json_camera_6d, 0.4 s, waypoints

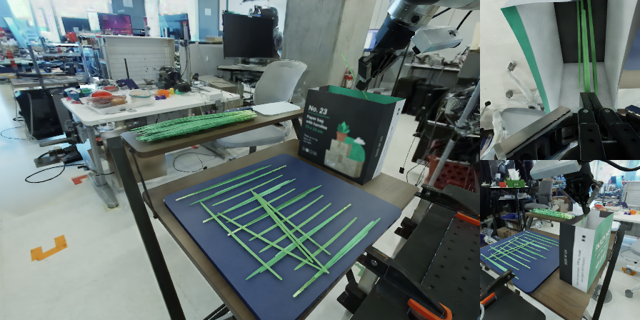R 331 -202 645, -16 62 77, -85 31 -42, 5. Camera 361, 4 -89 -46
{"arm": {"position": [0.331, -0.202, 0.645], "rotation": [0.501, 0.721, -0.478, -0.851, 0.311, -0.422], "gripper": 0.005}}

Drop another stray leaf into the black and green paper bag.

{"arm": {"position": [0.332, -0.203, 0.655], "rotation": [0.509, 0.727, -0.461, -0.845, 0.319, -0.429], "gripper": 0.000}}
